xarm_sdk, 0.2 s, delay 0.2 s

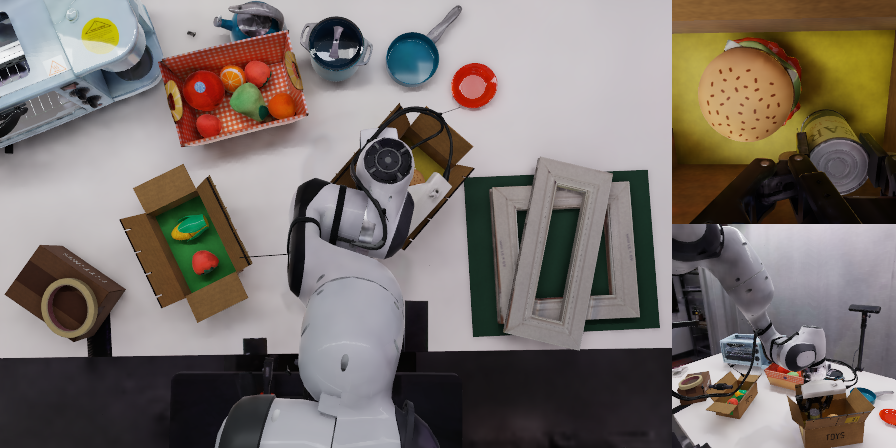R 565 -121 61, -2 -4 -100, -75 66 -1, 42. Camera 441 -23 1165, 6 -2 -100, 0 -100 2
arm.set_servo_cartesian([565.0, -120.5, 60.7, -179.5, -2.4, -131.6])
arm.set_gripper_position(405)

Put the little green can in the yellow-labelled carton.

arm.set_servo_cartesian([572.7, -118.2, 59.1, -179.9, -0.3, -131.1])
arm.set_gripper_position(536)
